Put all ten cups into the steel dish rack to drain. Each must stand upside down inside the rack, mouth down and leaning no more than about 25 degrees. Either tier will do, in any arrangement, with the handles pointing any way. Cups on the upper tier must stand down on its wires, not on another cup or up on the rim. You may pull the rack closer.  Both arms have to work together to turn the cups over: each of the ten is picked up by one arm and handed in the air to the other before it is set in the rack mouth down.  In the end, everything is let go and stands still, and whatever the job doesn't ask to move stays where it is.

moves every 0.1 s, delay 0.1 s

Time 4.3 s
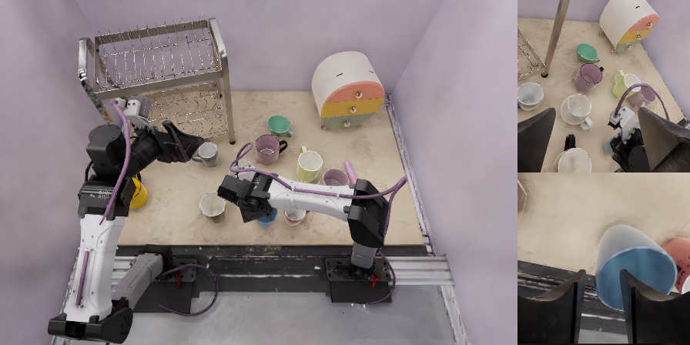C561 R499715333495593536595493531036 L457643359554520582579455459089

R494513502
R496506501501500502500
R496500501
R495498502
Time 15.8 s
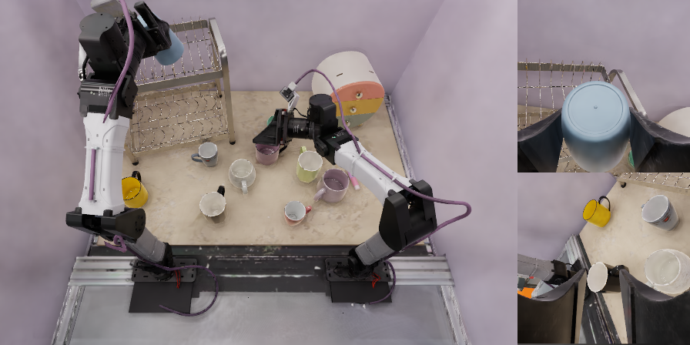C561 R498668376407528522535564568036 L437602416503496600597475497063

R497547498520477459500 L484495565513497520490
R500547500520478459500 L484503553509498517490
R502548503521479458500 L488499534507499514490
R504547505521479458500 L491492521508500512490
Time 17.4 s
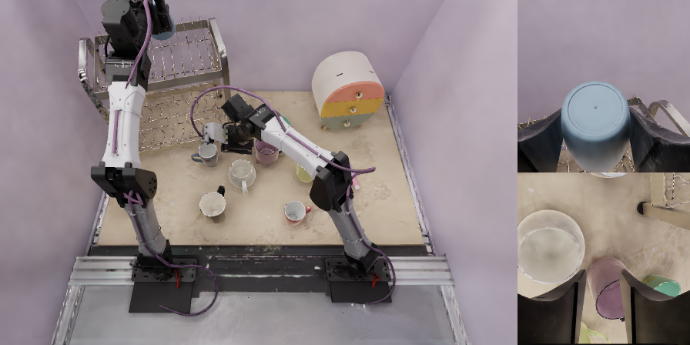C561 R484700388459588525496470595036 L431607439502488599600500498063

R506509496498501497500 L500503501
R506509495497501497500 L500503501
R506507495498501497500 L500503501
R504504496 L500503501
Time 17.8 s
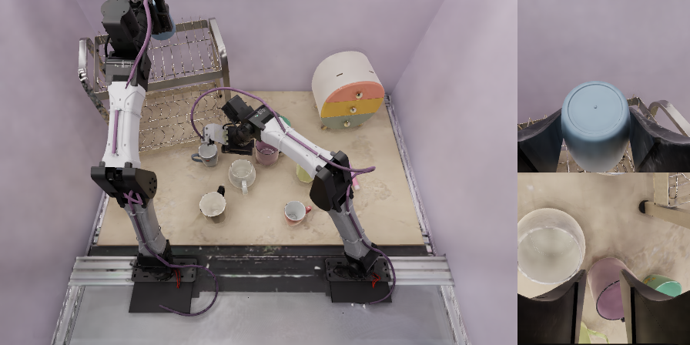C561 R484702388460588525495471596036 L431607439502488599600500498063

R504502497 L500503500
R502499498 L500503501
R501496498 L500503501
R501496498 L500503501
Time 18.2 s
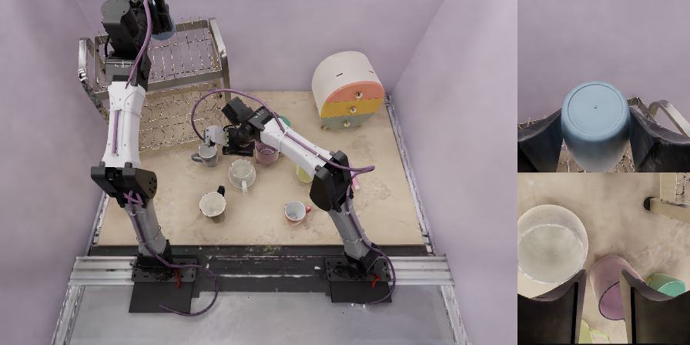C561 R485703387462589524495472596036 L431607439502488599600500498063

R501496498 L500503500
R501496498 L500503500
R501496499 L500503500
R500497499 L500503500
R500496499 L500503501
R500496499 L500503501
R499496500 L500503500
R499496500 L500503501
R499496500 L500502500
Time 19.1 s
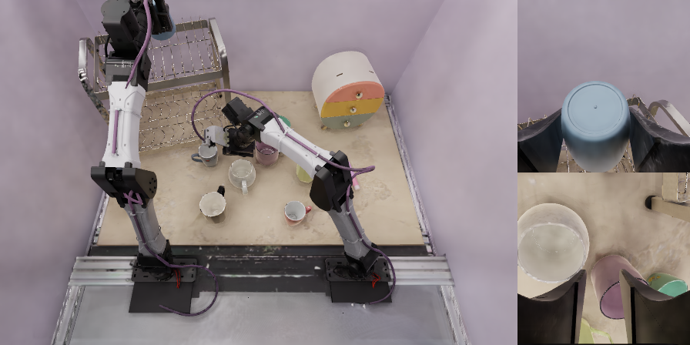C561 R486703387462590524495473596036 L431607440502488599600500498063

R499496500
R499497500
R499498500
hold
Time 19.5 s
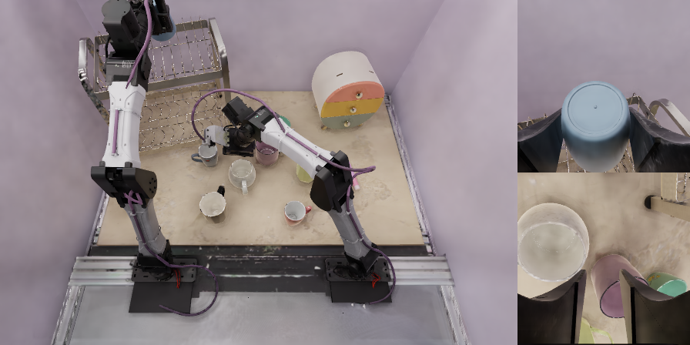C561 R486703387462589524495472596036 L431608440502488599600500498063

hold
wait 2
R495505503501500502500 L500506499497500500490
R490509506503500503500 L500513500495500500490
R488517505503500503500 L500526500490500500490
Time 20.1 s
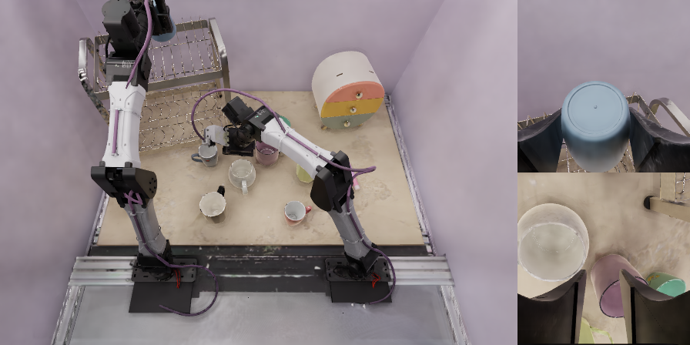C561 R485703387461589525496472596036 L431609440502490600600500498063

R487523504502500503500 L500536500487500499490
R488527503502500503500 L500540499487500499490
R489527505502500503500 L500536497489500499490
R491530505502500503500 L499526494493500499490
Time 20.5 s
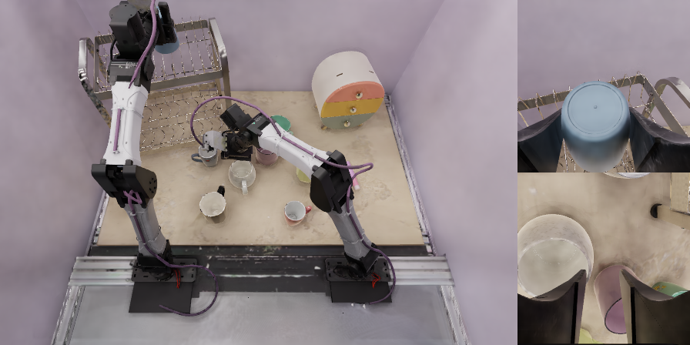C561 R483711386461589524495472596036 L432624442502506600600500498063

R492529505502500503500 L499512491497500499490
R494531503501500501500 L499501489500500499490
R496529502 L499499489500500499490
R497521501500500500500 L499499493
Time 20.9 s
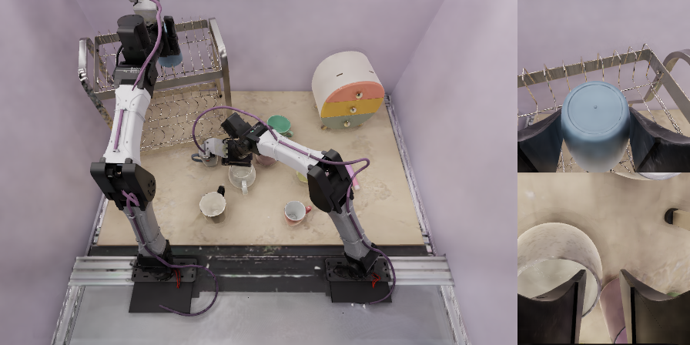C561 R482718386460588524495471596036 L431631441502511599600500498063

R501518499499500499500 L499499495
R501512500 L499499495
R500511500 L499499496
R500511501499500499465 L499499496499500499523
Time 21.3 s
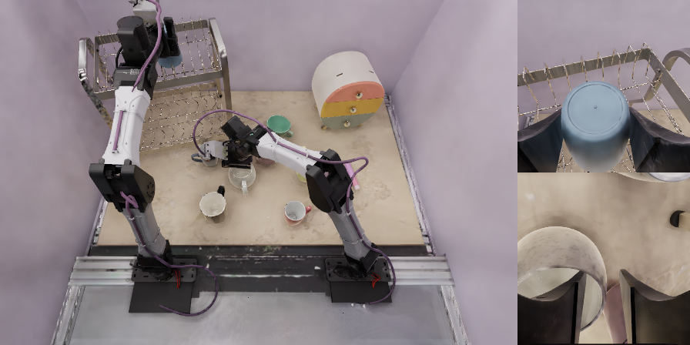C561 R483720386461589524495472596036 L431630440502511599600500498063

R500510501499500499465 L499499496499500499523
R500510501499500499477 L500499496499500499522
R499510500499500499494 L500498496
R500509500499500499494 L500495490
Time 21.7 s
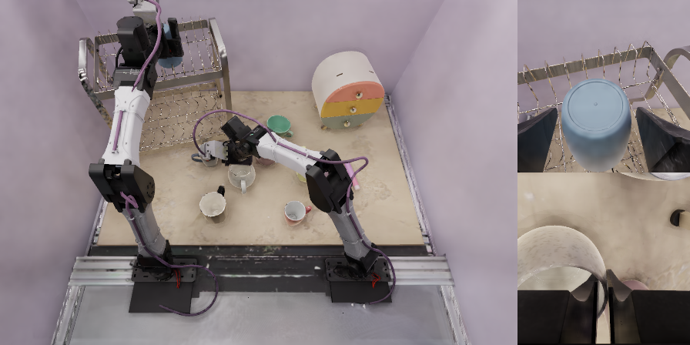C561 R483720386461589525496472596007 L431631440502512599600500498085

R500507500499500499494 L500493483
R502498498498500498494 L500489469
R504491496497500497494 L501485458500501498500
R504473496497500498494 L504482445498502493500
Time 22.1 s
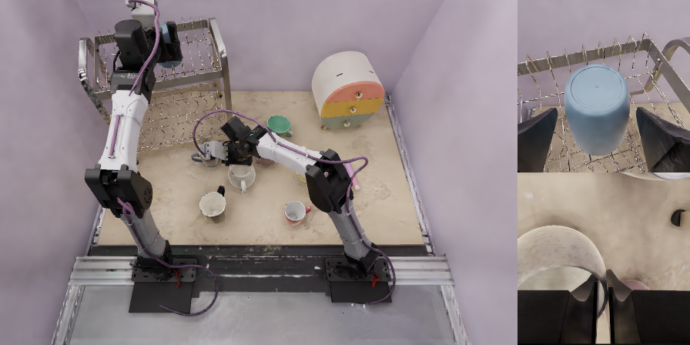C561 R483721386462589524495473596007 L431631432502514599600499498085

R503455496 L507479437497503488500
R496445501501502506494 L512476437495506477500
R491445504502504511494 L516476440493508467500
R492453502501508518494 L519483449490509460500
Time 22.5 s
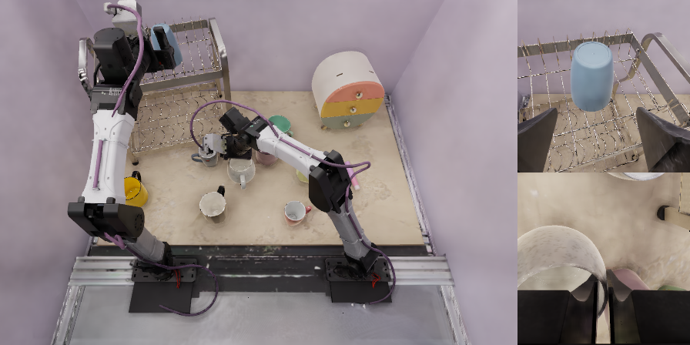C561 R482710387460588525497472596007 L432619411507512599599483495085

R493449501500510524494 L522491455488509456500
R493442501501512530494 L525500453485509455500
R493433505503514534494 L526507449484508455500
R492429509505516537494 L527520444480507456500
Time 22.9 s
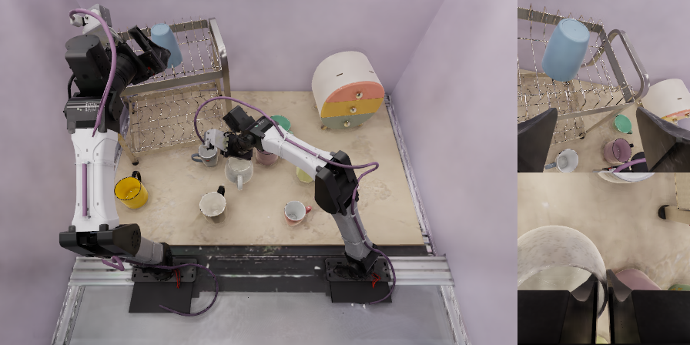C561 R483706384451584525510477597007 L437616396518516597583445493085

R490429510505516538494 L527530442478506456500
R488428509505517542494 L528537443476506457483
R488425509505518546494 L527543444474505457483
R491419509505521551494 L527544444473505458487
